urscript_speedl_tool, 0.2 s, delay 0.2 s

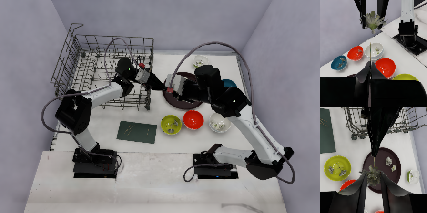R 86 624 400, -67 56 49, 24 -47 85, 23. L 48 674 442, 90 -6 -43, -39 34 -85, 0. Camera 976, 2 88 47, 100 -2 0

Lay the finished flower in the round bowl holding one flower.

speedl(in_tool([0.000, 0.000, 0.000, 0.00, 0.00, 0.00]), a=5) # right
rq_move(207) # right
speedl(in_tool([-0.002, 0.002, 0.000, 0.00, 0.00, 0.00]), a=5) # left
rq_move(255) # left
